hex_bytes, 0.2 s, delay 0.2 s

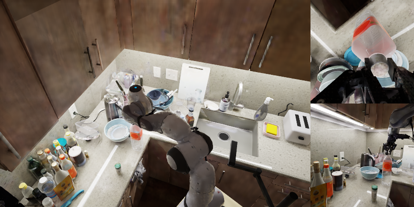R -140 1048 943, -9 99 14, -83 1 -55, 33. Camera 1356, 0 68 73, 100 0 0

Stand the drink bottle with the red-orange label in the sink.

99D5C77B682E7FB8FFFFF
